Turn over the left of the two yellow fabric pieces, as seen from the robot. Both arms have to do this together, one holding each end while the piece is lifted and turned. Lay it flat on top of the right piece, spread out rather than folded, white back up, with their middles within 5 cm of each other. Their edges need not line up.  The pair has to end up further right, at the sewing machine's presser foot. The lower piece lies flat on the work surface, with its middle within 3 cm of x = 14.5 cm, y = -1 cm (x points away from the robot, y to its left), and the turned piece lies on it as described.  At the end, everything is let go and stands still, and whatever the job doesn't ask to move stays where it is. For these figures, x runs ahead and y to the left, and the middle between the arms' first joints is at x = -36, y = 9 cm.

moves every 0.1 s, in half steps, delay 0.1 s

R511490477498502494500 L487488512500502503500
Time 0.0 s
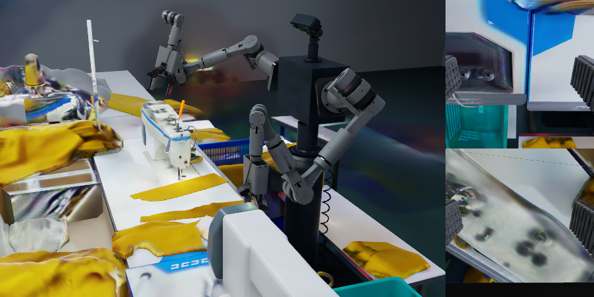C520 R426628776471595490416480551083e447612815 L517683591499600500465500594083e554661600

R521480450496502488500 L472476523499506506500
R531468424494500485500 L451464535498508511500
R540460405490500480500e497448434 L441454545497510512500
R546456393491502477500e502444430 L430450557498512514500
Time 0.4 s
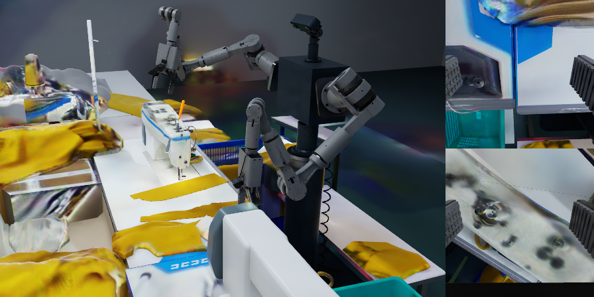C520 R433622762482597486416492554082e447606803 L509676598492600500471498596082e547658603

R546454393494504477500 L422450563499512516500e451464518
R553462386490504480500 L422460570497514517500e462470515
R559472384492506481500 L423472575496516518500
R565484387494508485500e527480421 L423482577497514517500
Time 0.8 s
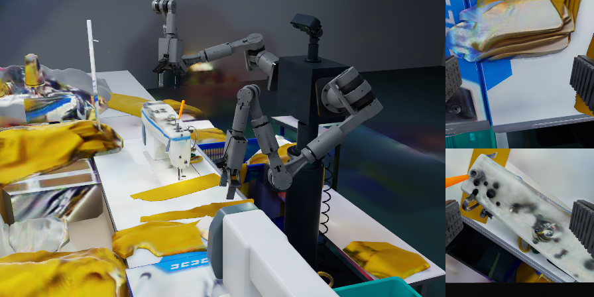C520 R443613739496598482420508560082e450598785 L492668614480598500481496598082e539653609

R567494388492510489500e530488429 L424490579497514517500
R569508394494512492500 L428496581497514517500
R575518395497514495500 L429500583496514515500e489490513
R579538404497518500500 L428504581496514515500e490490507
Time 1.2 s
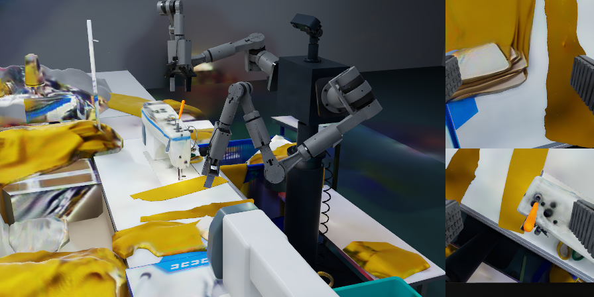C520 R458614716499598478429515569082e459598769 L475667633467594502492495600082e535651616

R582554415500520500500 L429508580496514515500
R579576439500522500500e547558456 L431512582496514515500
R579594459501524502500e543572471 L432512583497514517500
R568606486505524504500 L434516584498512514500e490488507
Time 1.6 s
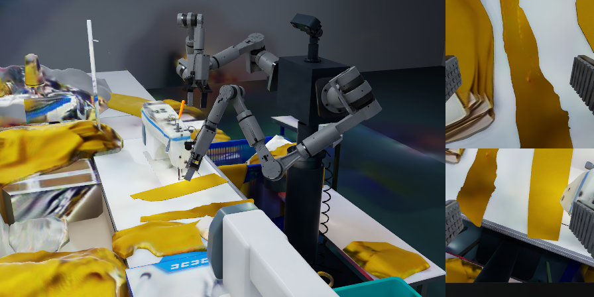C520 R473630702492597479444513582082e469610758 L458669650455589505502496600082e534650620

R564612503508524504500 L434518584498512514500e484482502
R556616514507522503500 L434520579496512515500
R550618518507520503500e523580525 L435526581497512512500
R539620524507518503500e512572538 L442532581497510510500
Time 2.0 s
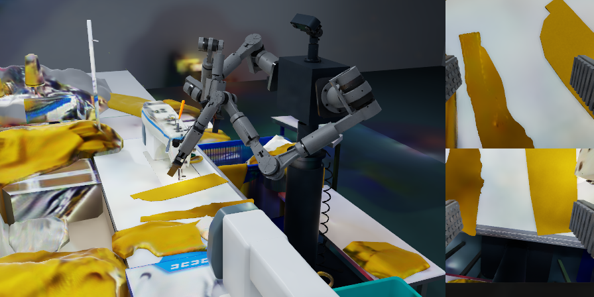C520 R485654704485598486461507592082e477628759 L443673669447584508512498599082e531647623

R528620532508512504500 L449536576497508510500e482478516
R516610533507506503500 L462542567496504505500e481474508
R508596531506502501500 L470546551
R501580529e490534551 L477542543
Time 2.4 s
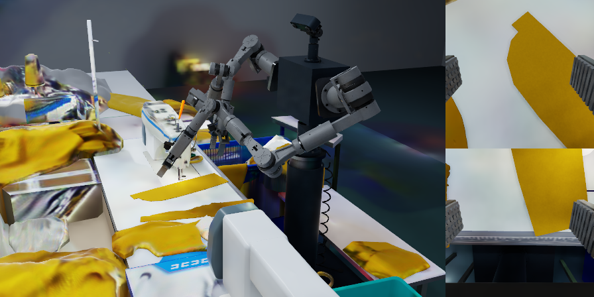C520 R488677711481598492467502594082e479641768 L434682683443582509515500599082e528644629

R500568524503500500500e483520549 L482536537e488484511
R498552521 L485526528e484478499
R500540514 L487518517
R502522506 L493510507
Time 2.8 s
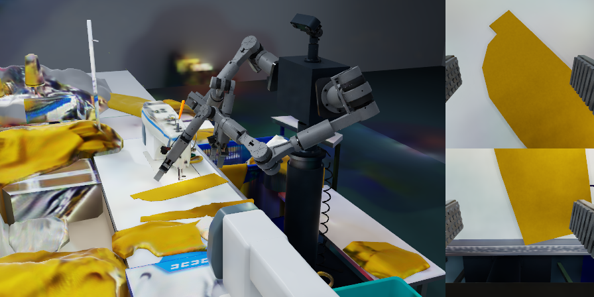C520 R487688715480598493468500595082e477645776 L431688690444582509516500599082e527642632

R504506502e496496501 Le497494492
R504502499e496494498 Le497496490
L499500496
R503502498
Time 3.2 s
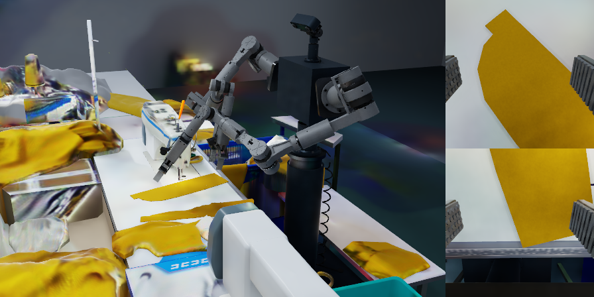C520 R487689716480598493468500595082e477646777 L431689691444582509516500599082e526641633

R503502498
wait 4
R502514506501500502483 L503514500500500500482
R502530513501500502483 L504528502500500500482
R502536516502500499470 L506536501500500500469
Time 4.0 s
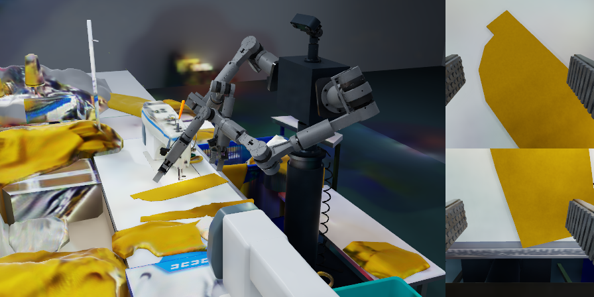C520 R488692716480598493467500594061e477647779 L431691691443582509516500599061e526641632

R500538517502500499486e491508529 L507536500500500500486e499498481
R502538516500500500476e489506530 L508538501502500499477e495492479
R500536517500500500487 L503534498498500501485
R500528514500500500486 L504528499498500501485
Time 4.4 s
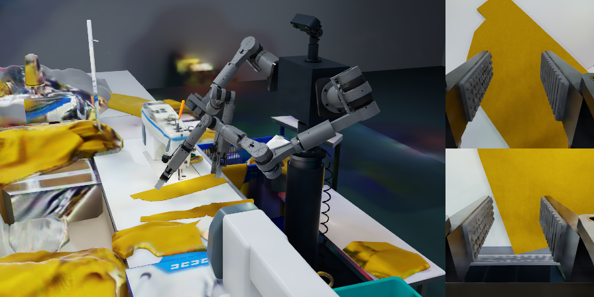C520 R488700719480598493467500594028e476650784 L432699691443582509516500599027e527642630

R501522509 L506524501
R501518504 L503520500e493488490
R500518503e493496507 L500518500e489482488
R501518502e492494506 L497514495
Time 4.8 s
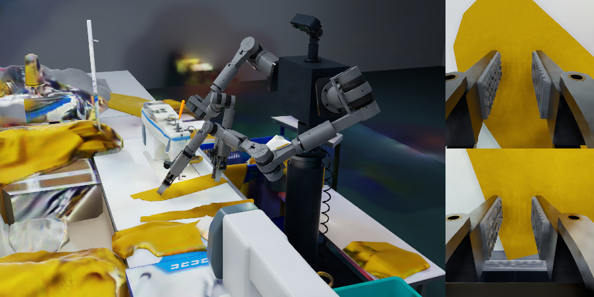C520 R488705721480598493467500594025e477651787 L433704692443582509516500599026e528643629

R498516501 L499516498
R498510501 L500510500
Le495492496
Le493490497
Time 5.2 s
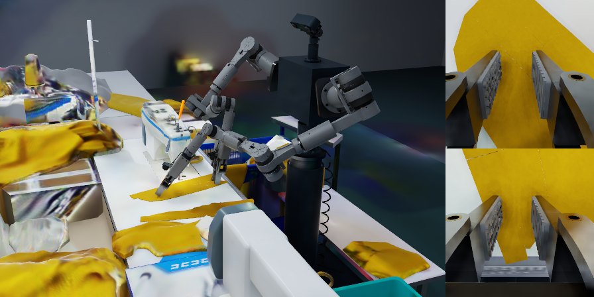C520 R488706720480598492467501594025e476651788 L432705692442581509516500599026e527642628

hold
hold
R493500487 L485500503499508498500
R484500474 L469500508500518500500
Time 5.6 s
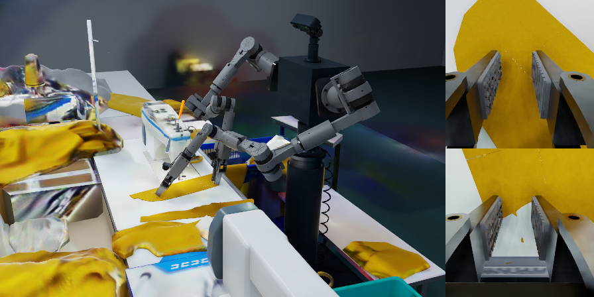C520 R488706720480598493467500594025e476650787 L431705693443582511519500598026e526640628

R476500470 L458498510500520500500
R475500471 L457500516500522500500e477462512
R479500481 L466498514500516500500e478464511
R485502489 L476500505497510500500
